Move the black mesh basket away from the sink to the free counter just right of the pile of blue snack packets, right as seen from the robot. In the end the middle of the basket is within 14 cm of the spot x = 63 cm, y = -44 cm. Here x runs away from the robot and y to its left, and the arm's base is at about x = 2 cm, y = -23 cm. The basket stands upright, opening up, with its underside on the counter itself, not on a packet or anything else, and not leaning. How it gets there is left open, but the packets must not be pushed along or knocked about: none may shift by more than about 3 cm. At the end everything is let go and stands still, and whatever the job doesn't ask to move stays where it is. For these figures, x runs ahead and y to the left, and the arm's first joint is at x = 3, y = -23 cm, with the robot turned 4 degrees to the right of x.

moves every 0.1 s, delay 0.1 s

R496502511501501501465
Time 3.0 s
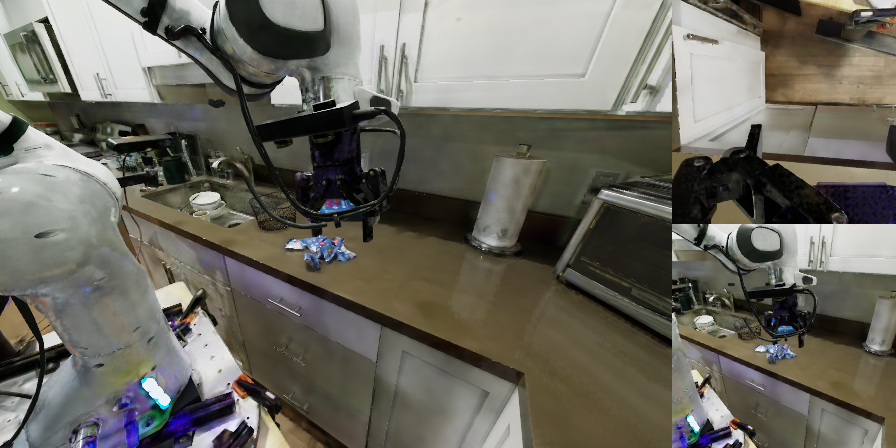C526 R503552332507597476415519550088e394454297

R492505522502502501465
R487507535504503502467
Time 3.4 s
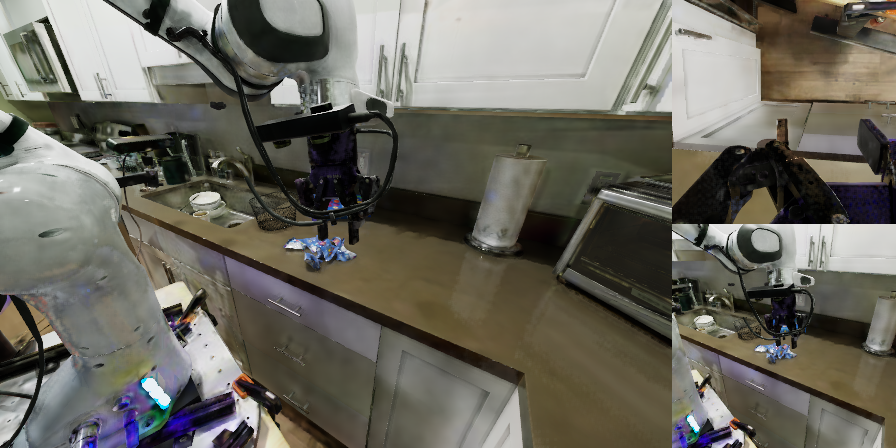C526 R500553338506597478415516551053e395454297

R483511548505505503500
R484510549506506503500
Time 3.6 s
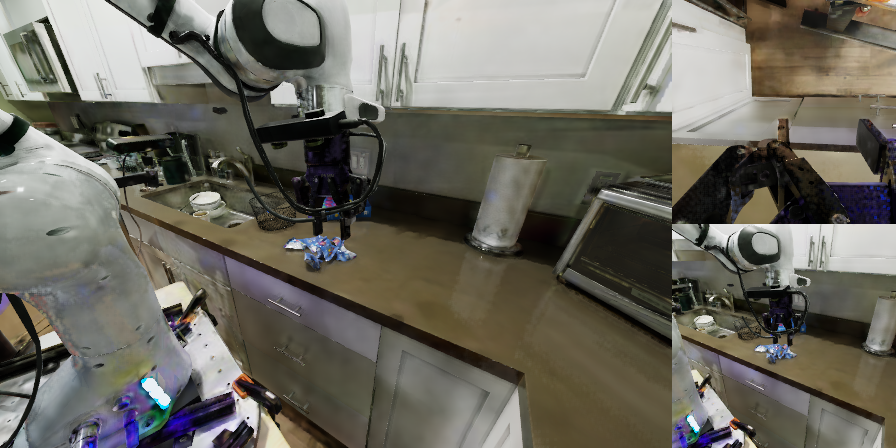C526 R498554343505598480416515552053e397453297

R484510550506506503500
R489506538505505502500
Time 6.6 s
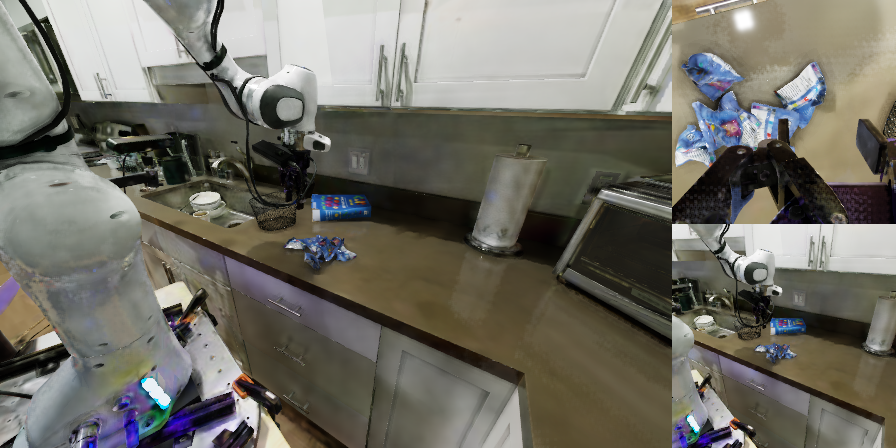C526 R468572425487598512431483570052e422450328

R487506541504505504500
R486506544504506504500
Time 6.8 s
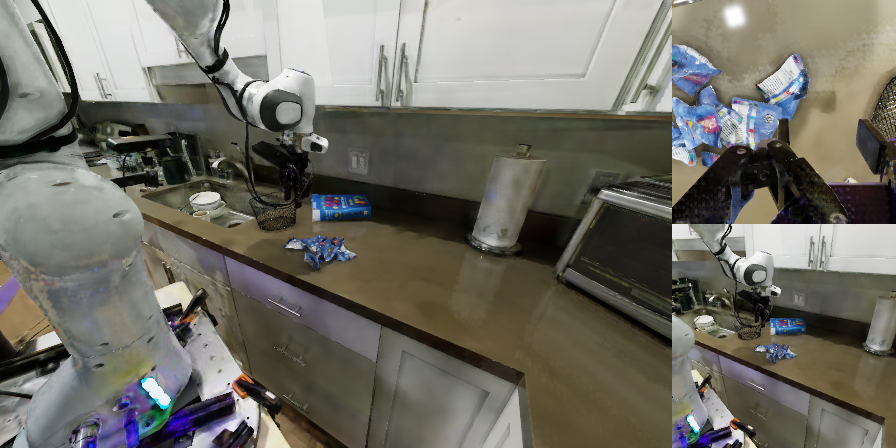C526 R466573429487598513431482570052e423450331

R484506550506506504500
R487505540504505503500
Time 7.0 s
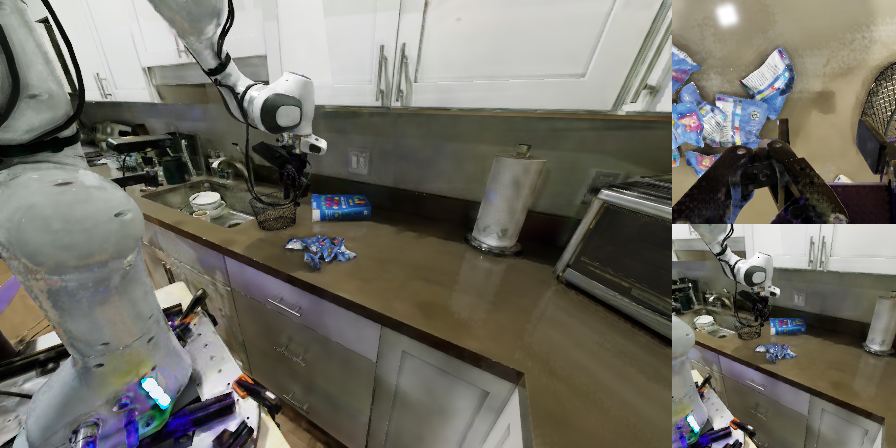C526 R464574435485598516433479571052e425451335

R487506540503504503500
R488505538502504503500
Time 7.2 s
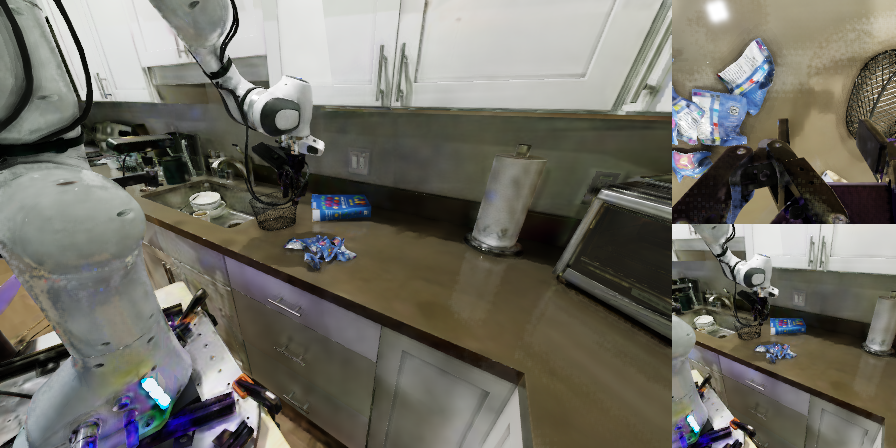C526 R463575439485597517434478572052e426452337

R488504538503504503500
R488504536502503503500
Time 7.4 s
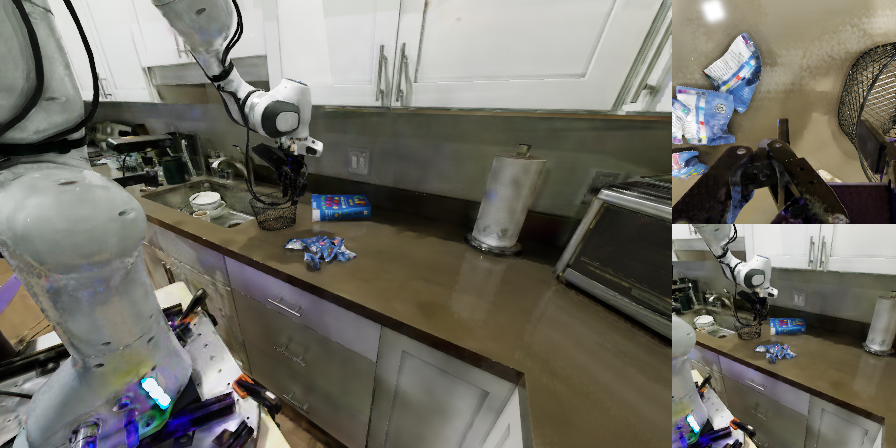C526 R461576445485597517435477572052e427453341

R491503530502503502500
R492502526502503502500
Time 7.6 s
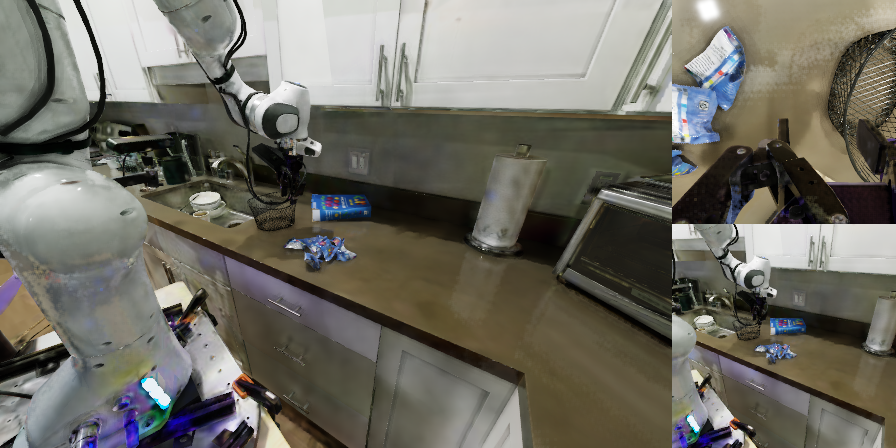C526 R460577448484597518435476572052e428454343

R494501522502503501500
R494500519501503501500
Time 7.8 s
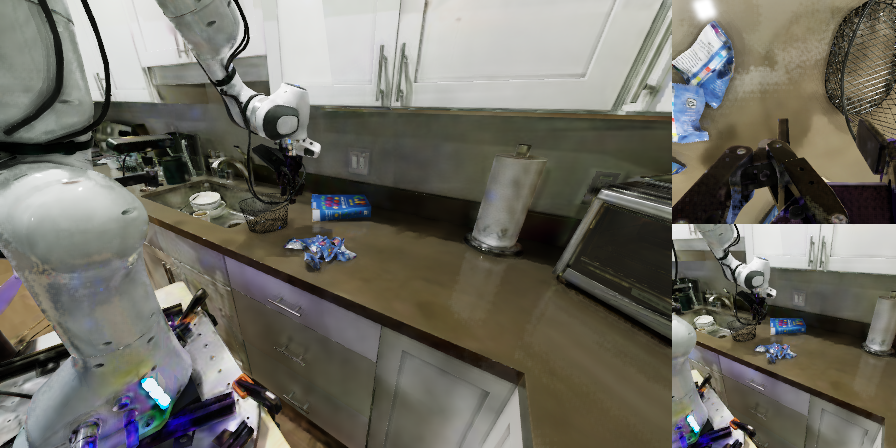C526 R459578450484597518435476572052e429454345

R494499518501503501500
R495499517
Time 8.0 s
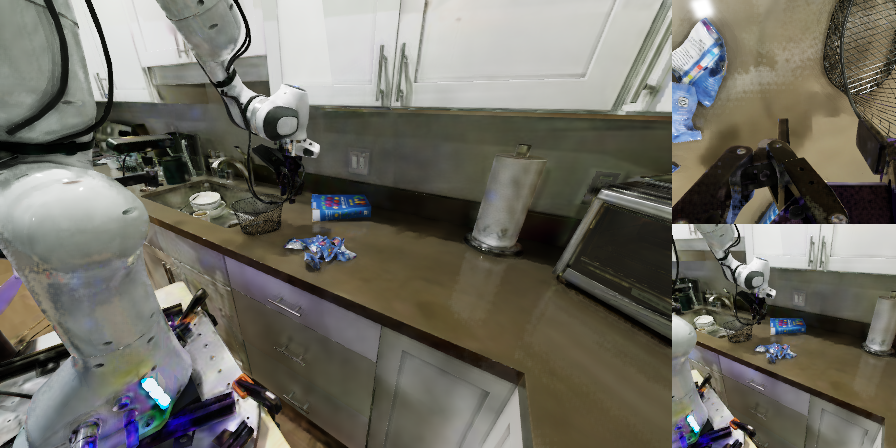C526 R458578452484597519435475572052e429455346

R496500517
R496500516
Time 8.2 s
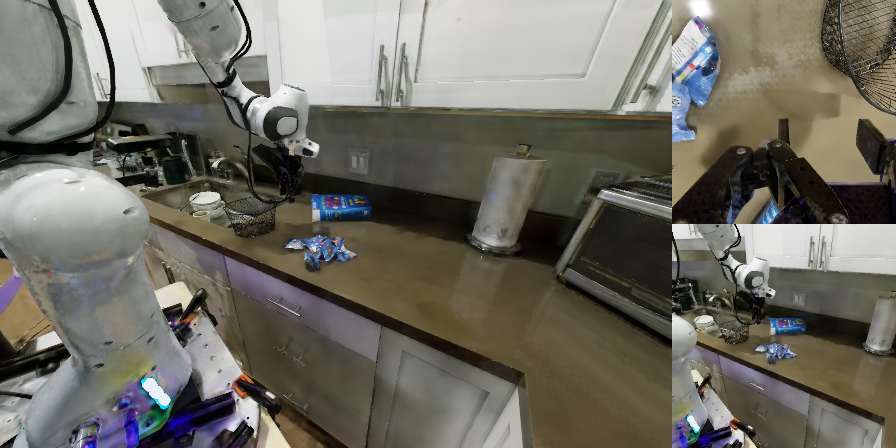C526 R457578454484597519436475572052e430455347

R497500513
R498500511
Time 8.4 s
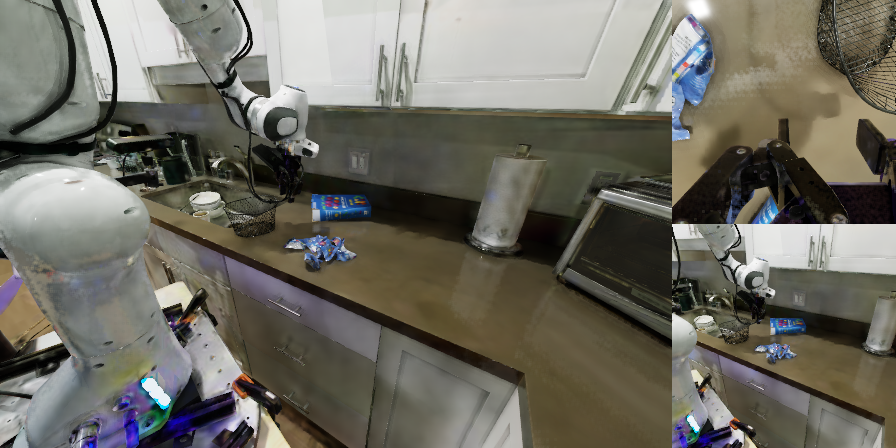C526 R457578455483597519436475572052e430456348

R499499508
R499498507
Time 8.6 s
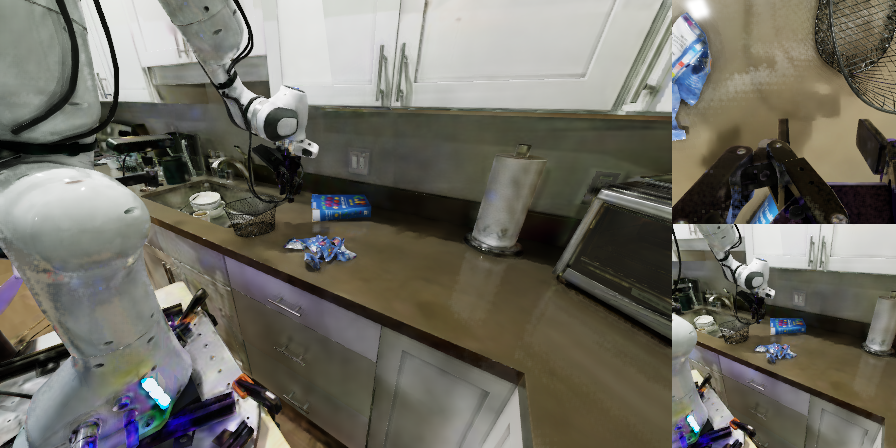C526 R457579456483597519436475572052e430456348

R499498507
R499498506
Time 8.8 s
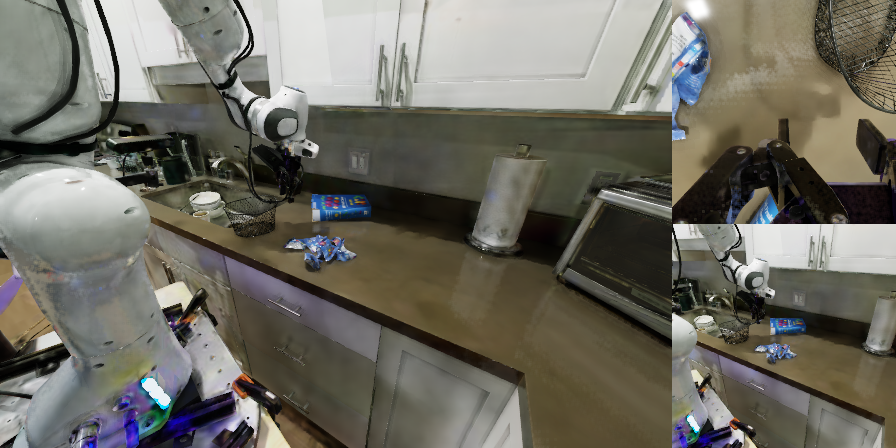C526 R457579456483597519436475573052e430456348

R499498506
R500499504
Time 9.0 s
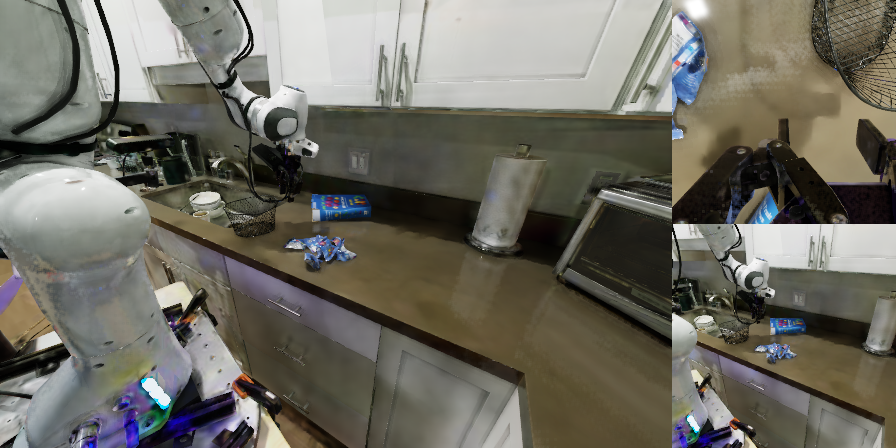C526 R456578457483597520437474573052e430456348

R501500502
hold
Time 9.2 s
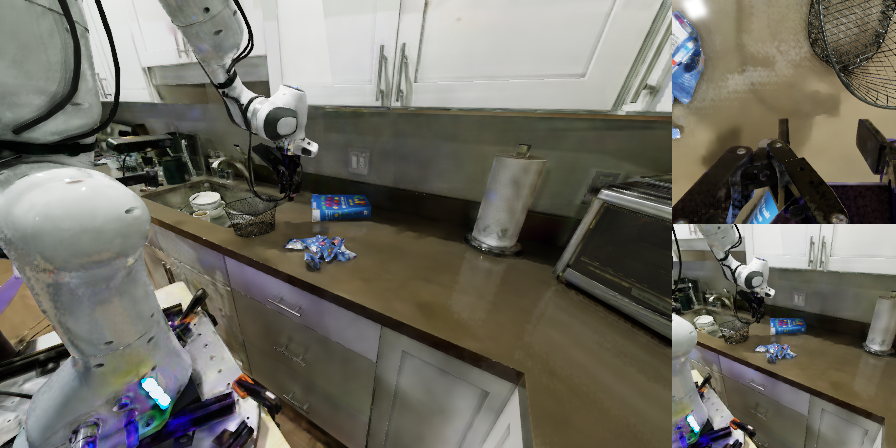C526 R456578458483597520437474573052e430456349

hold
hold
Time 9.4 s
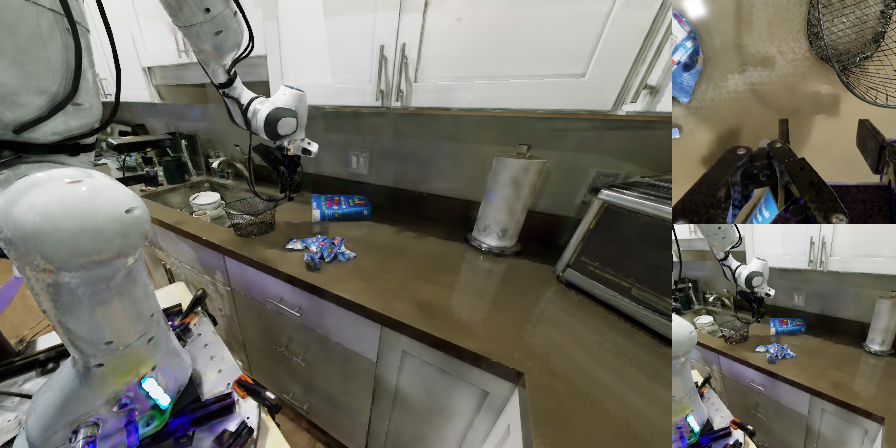C526 R456578458483597520437474573052e430456349

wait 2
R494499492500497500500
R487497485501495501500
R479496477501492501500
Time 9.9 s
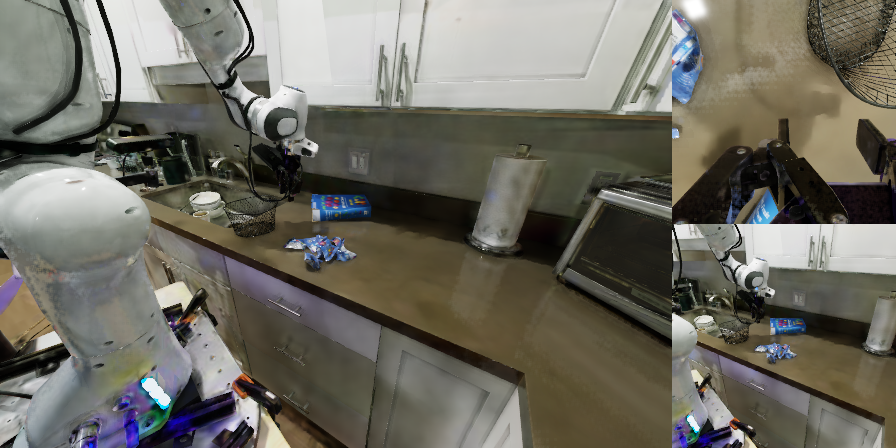C526 R456578458483597520437474573052e430456349

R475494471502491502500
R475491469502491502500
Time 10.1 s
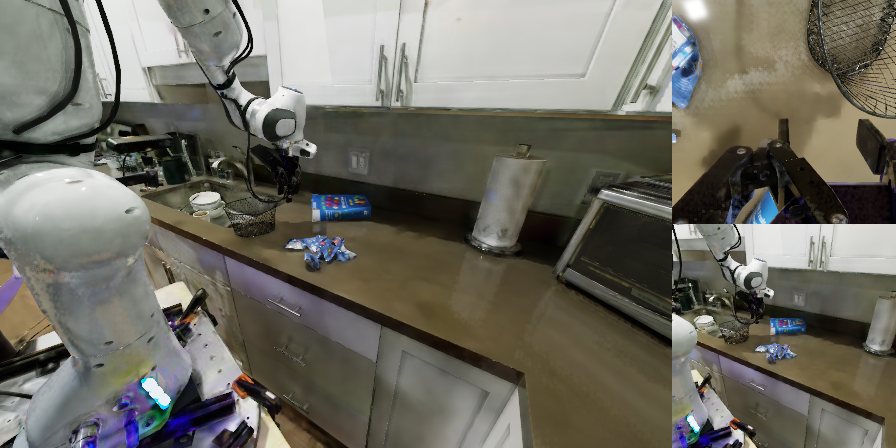C526 R454579456482597519435474572052e430456348

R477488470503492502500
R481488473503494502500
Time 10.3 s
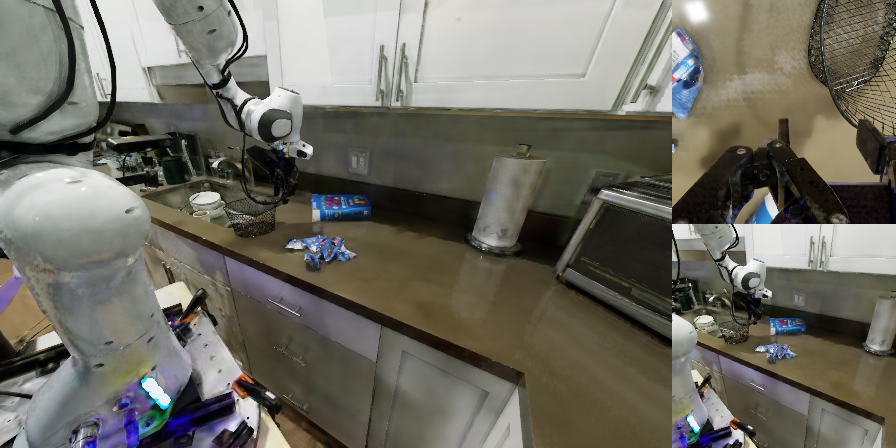C526 R450579453481597518432474568052e428455346

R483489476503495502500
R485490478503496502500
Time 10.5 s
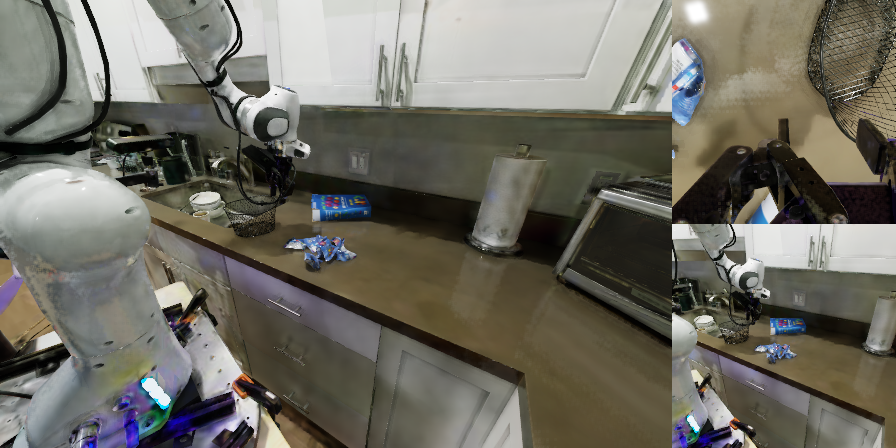C526 R449578451481597518431474567052e427454345

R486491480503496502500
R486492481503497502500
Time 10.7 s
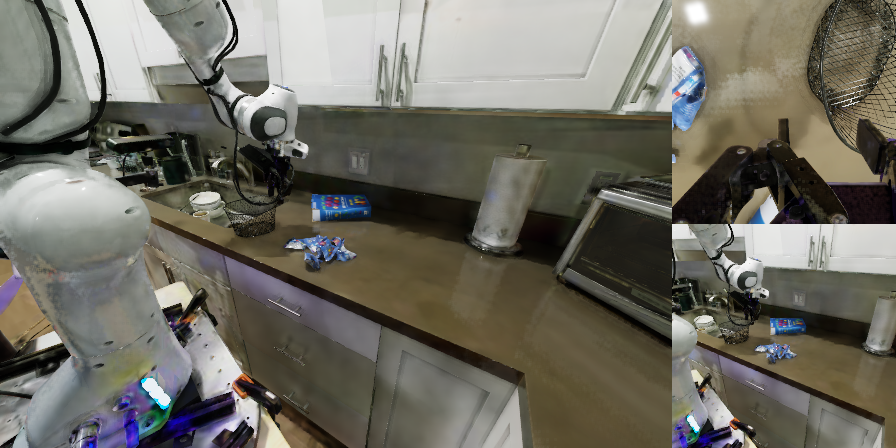C526 R448578450480596518430474566052e426453343

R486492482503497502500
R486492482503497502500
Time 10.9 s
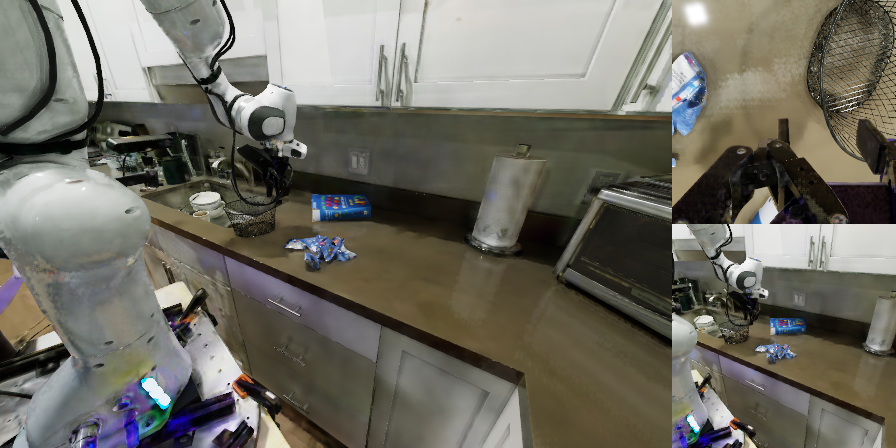C526 R447578449480596518430473566052e426453342

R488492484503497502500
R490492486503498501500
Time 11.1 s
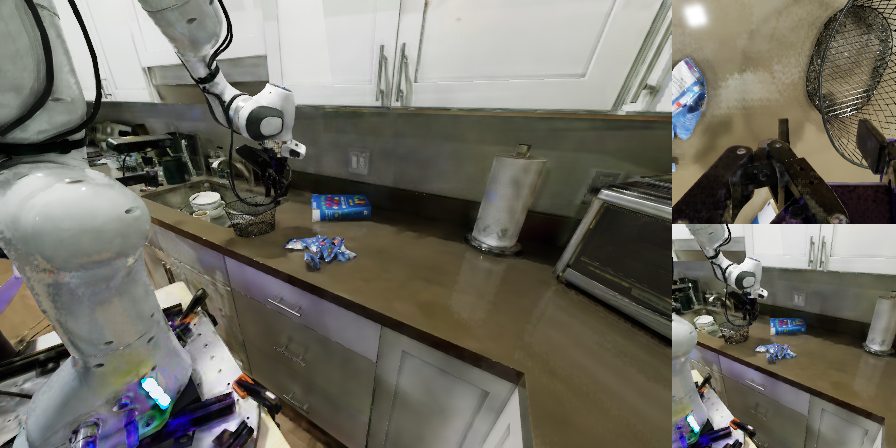C526 R445578447479596518429473565052e425453341

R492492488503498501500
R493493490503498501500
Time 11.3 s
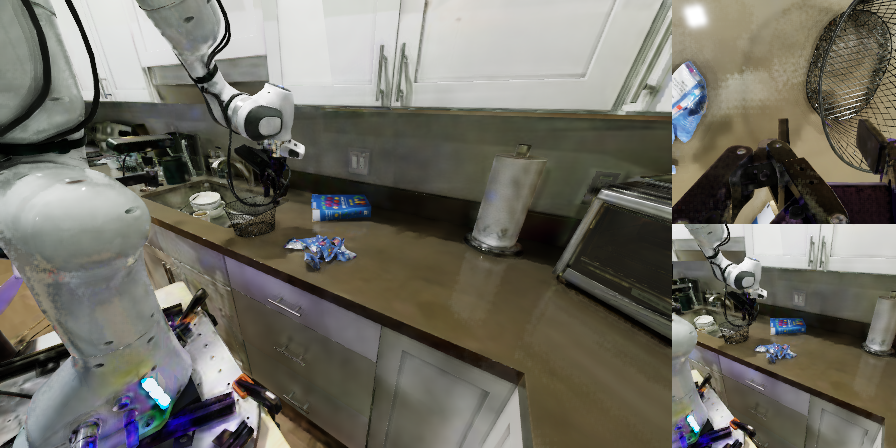C526 R445578447479596518429473565052e425452341

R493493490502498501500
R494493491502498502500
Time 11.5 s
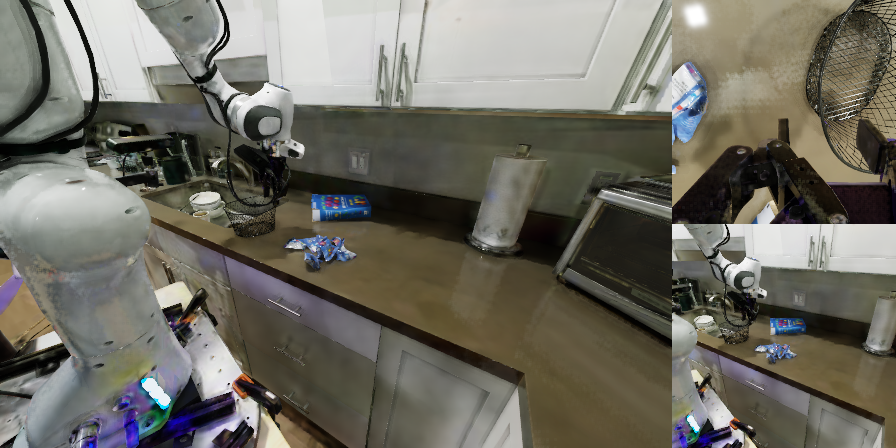C526 R445577447479596518429473565052e424452340

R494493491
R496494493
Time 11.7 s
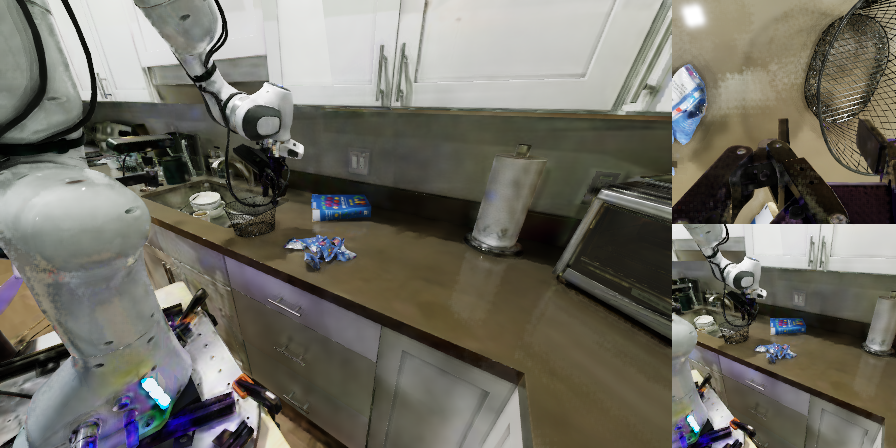C526 R444577446479596518428472564052e424452339

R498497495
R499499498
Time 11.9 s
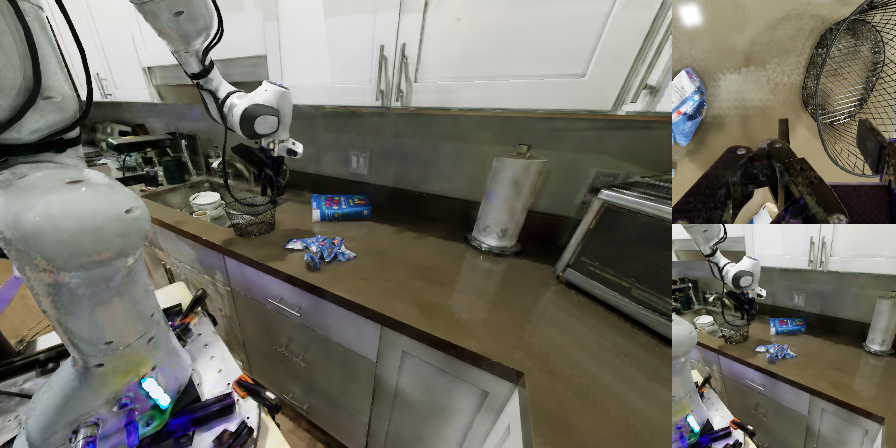C526 R443576445478596519428471563052e423451337

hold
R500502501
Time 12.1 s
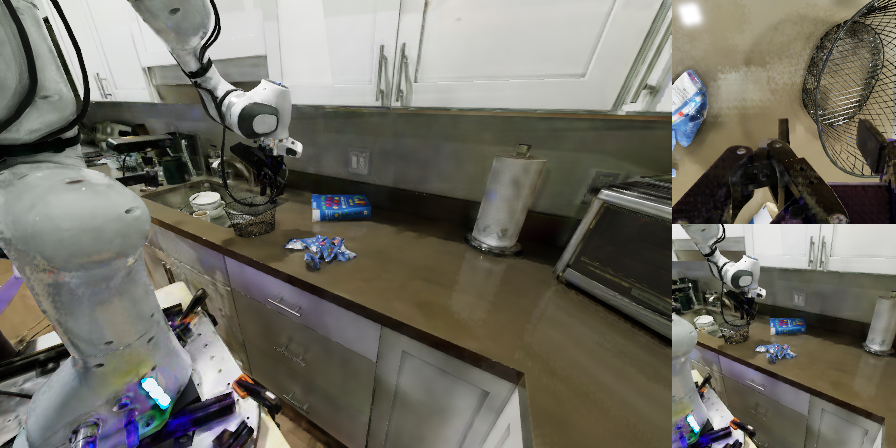C526 R443575444478596520428471563052e423451336

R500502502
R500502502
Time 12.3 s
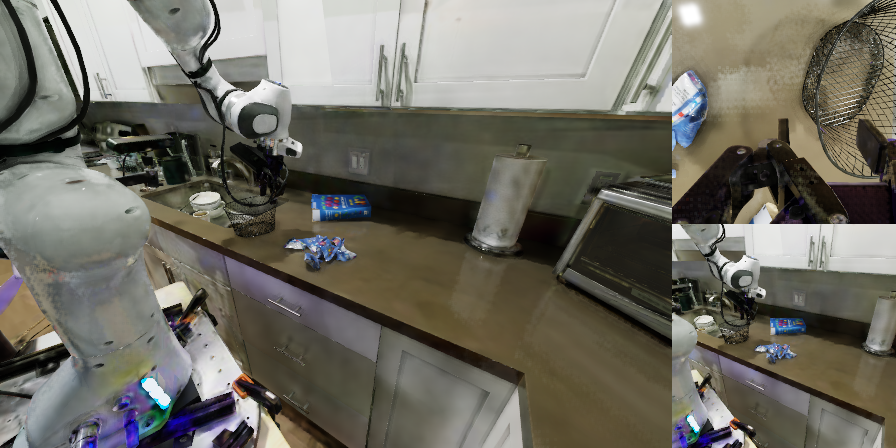C526 R443575444478596519428471563052e423451336

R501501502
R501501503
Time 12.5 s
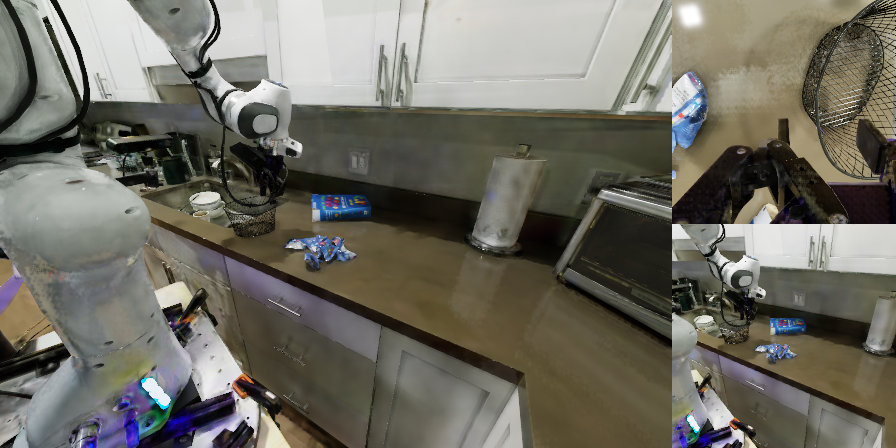C526 R443575444478596519428471563052e423451336

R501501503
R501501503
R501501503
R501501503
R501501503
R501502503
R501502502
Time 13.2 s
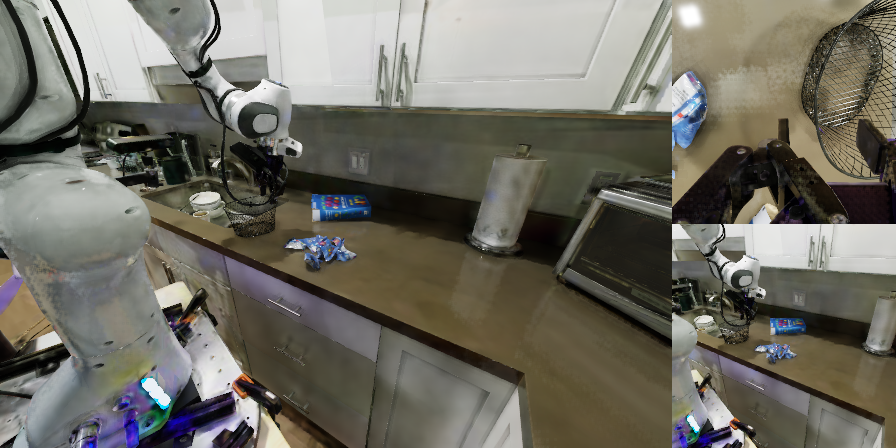C526 R443575444478596519428471563052e423451337

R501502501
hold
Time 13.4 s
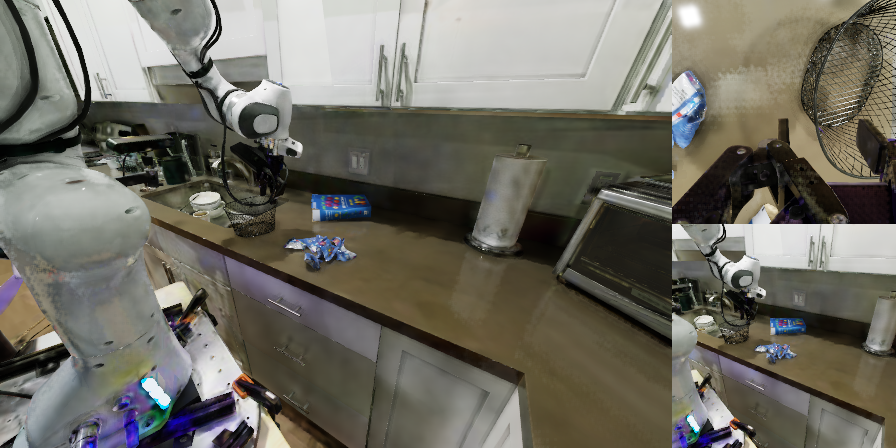C526 R443576444478596519428471563052e423451337

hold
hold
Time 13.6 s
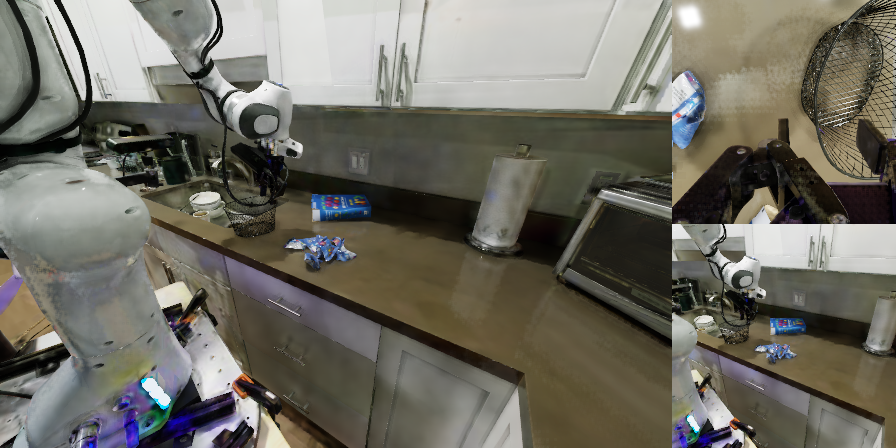C526 R443576444477596519428471563052e423451338

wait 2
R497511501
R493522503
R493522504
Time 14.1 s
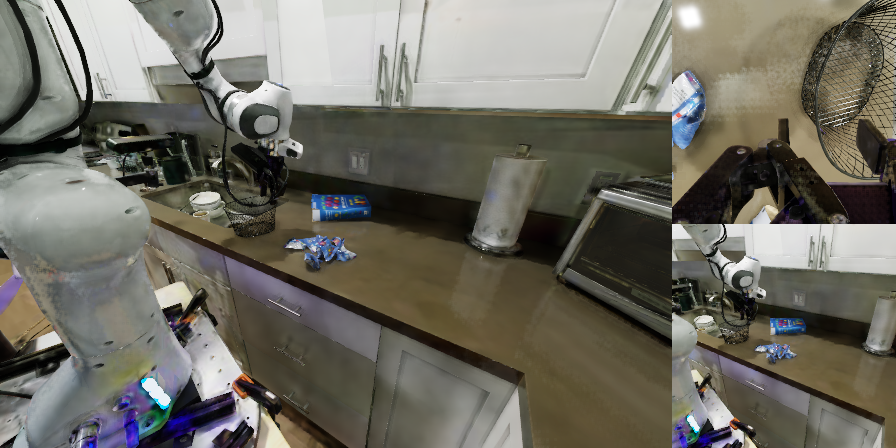C526 R443577444477596519428471563052e424452339

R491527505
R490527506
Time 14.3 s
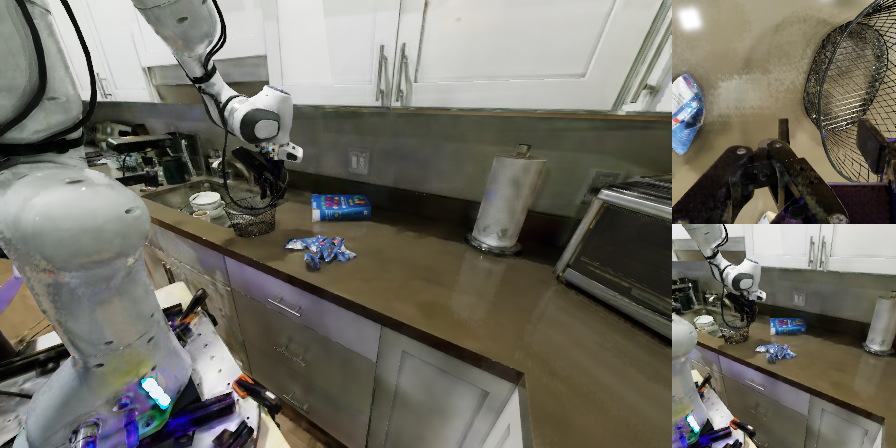C526 R443580445477596518428471563052e424452340

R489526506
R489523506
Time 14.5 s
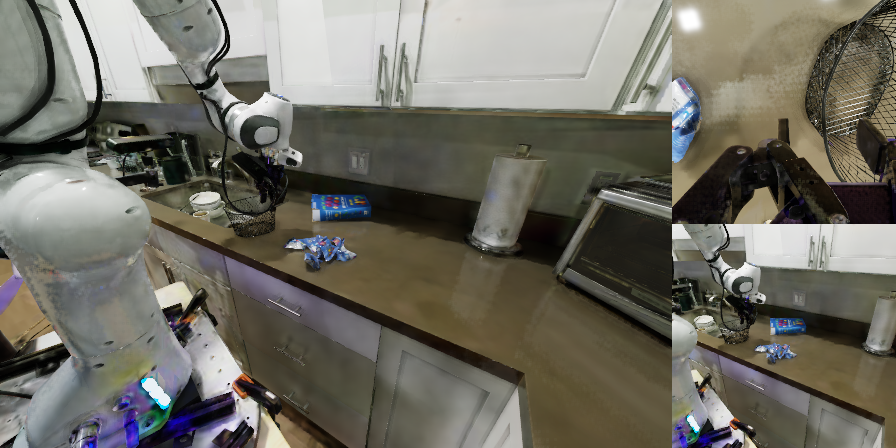C526 R442584445477596518429471564052e425453343

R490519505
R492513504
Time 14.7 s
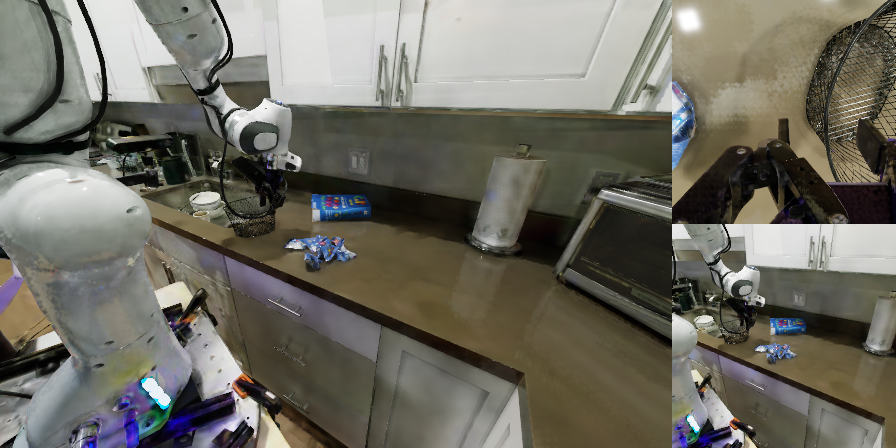C526 R440588446477596518429471564052e426454345

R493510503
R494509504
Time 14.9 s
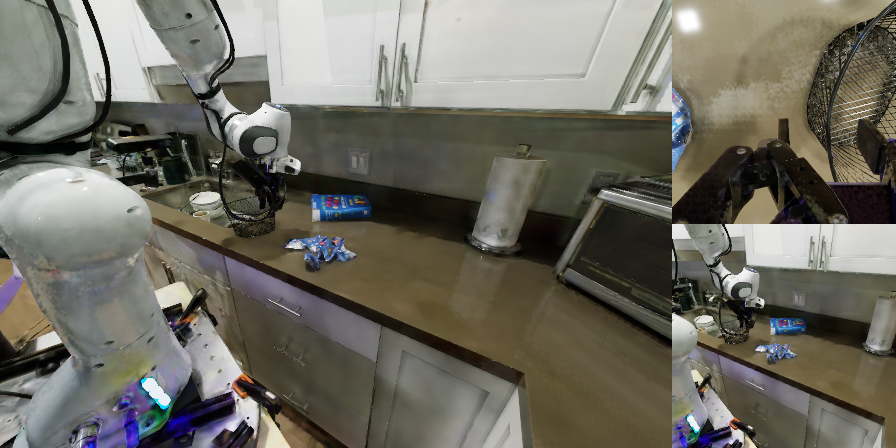C526 R440589446477596518429471564052e427455347

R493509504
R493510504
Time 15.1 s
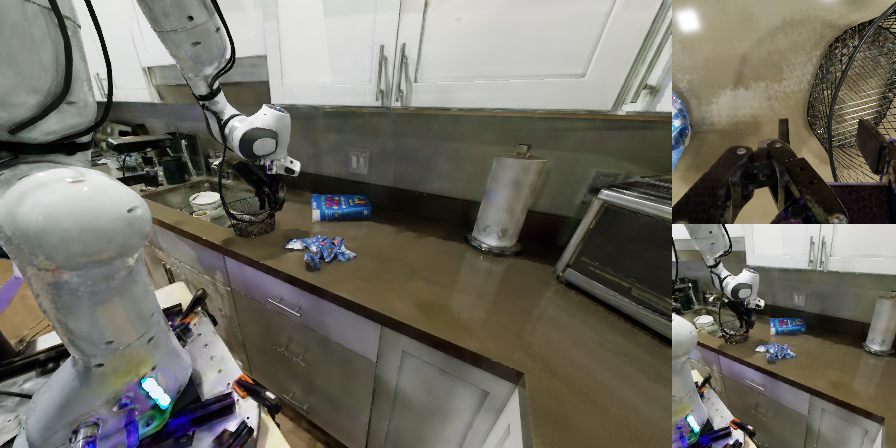C526 R440590446477596518429471564052e427455347

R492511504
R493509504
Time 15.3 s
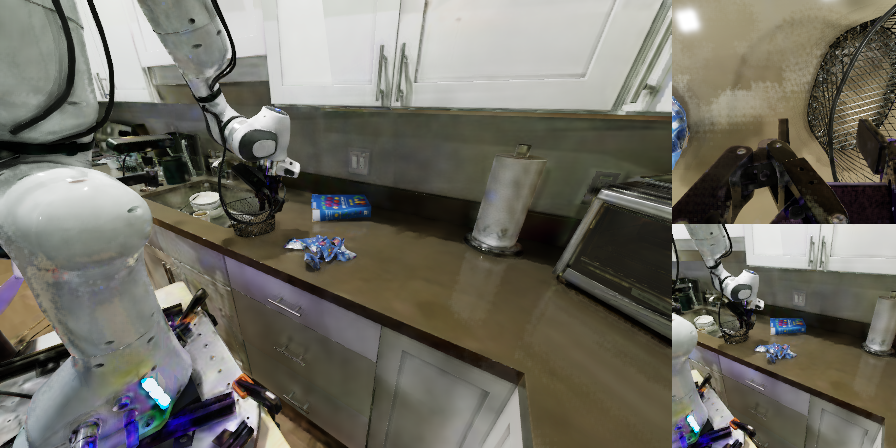C526 R439591447477596518429471564052e427455348

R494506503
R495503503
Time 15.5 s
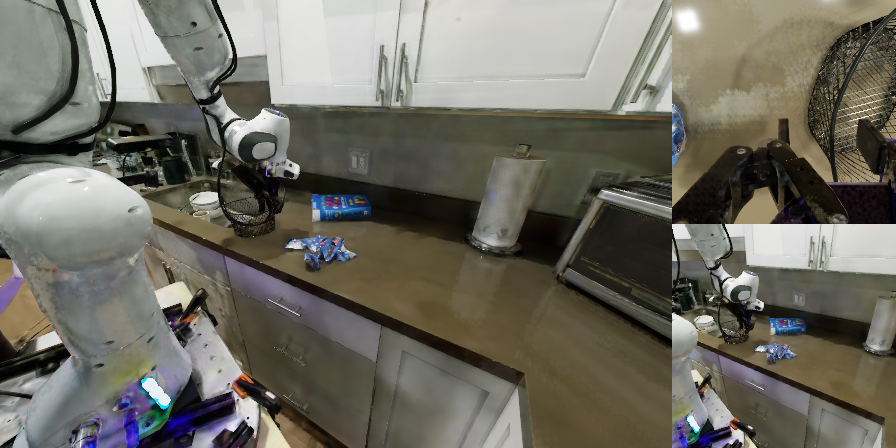C526 R439593447477596518429471564052e428456349

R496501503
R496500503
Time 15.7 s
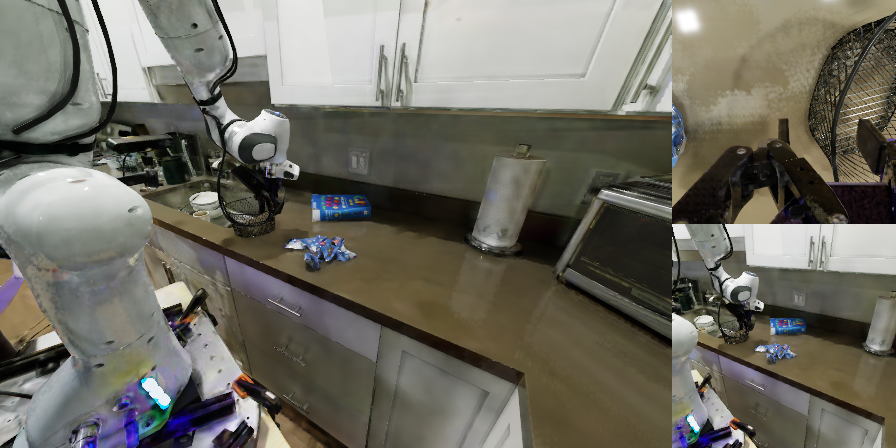C526 R439593447477596518429471564052e428456349

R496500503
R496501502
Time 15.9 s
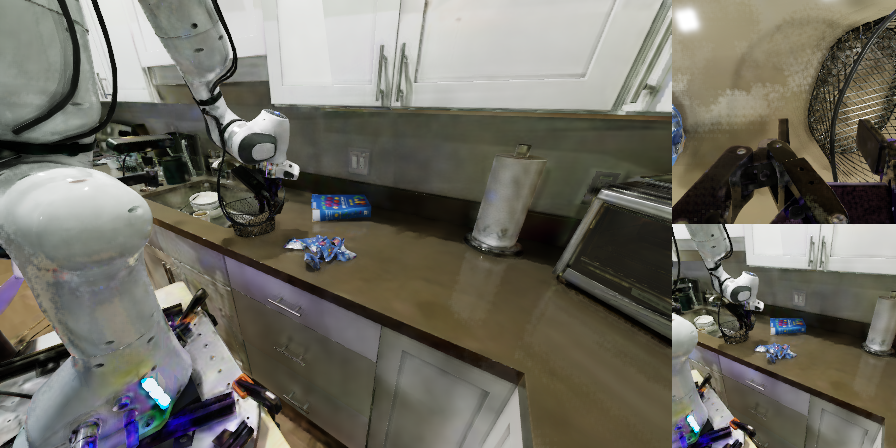C526 R439593447477596518428471563052e428456349

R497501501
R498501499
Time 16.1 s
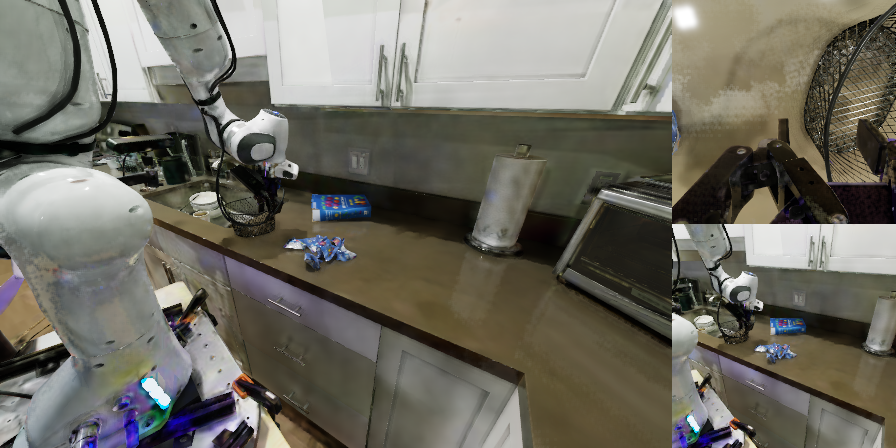C526 R438593448477596519428470563052e427456349

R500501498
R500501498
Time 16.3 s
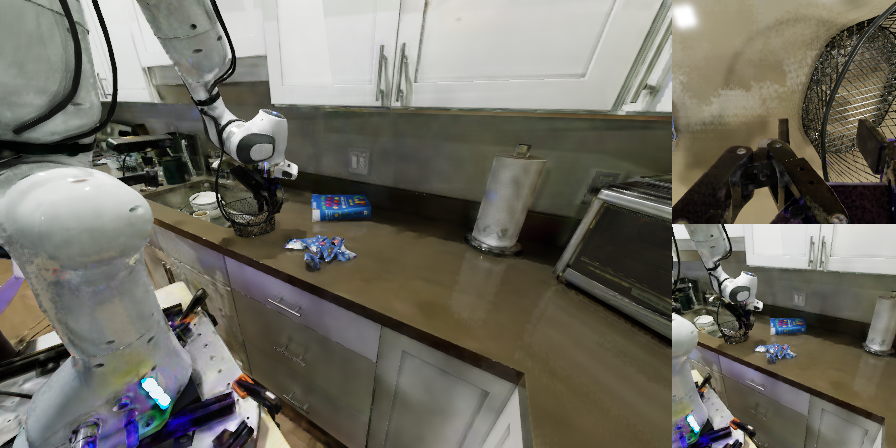C526 R438593448477596519428470563052e427456349

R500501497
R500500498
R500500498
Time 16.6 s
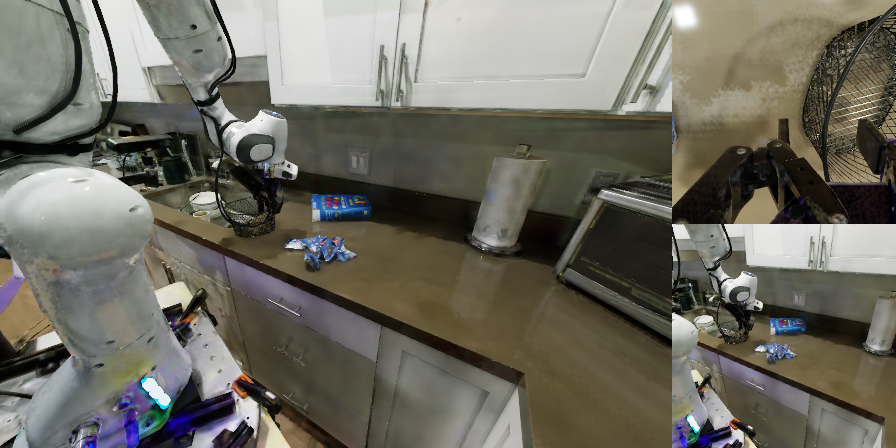C526 R438593448477596519428470563052e427456349

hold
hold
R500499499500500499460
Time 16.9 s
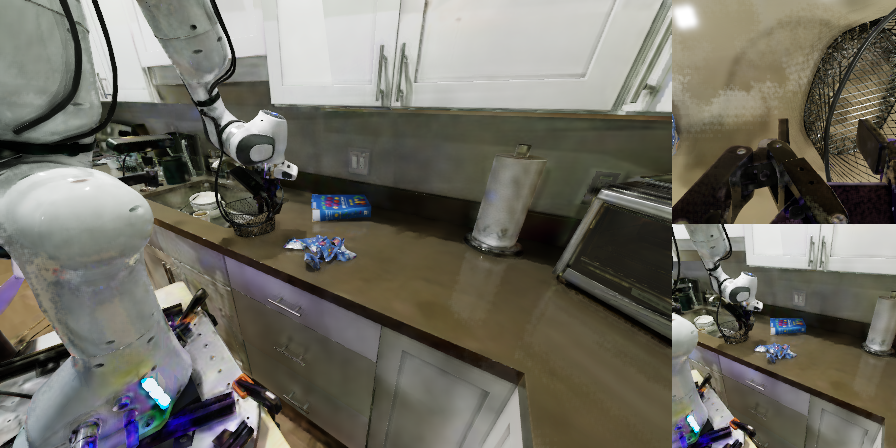C526 R438593448477596519428471563052e427456349

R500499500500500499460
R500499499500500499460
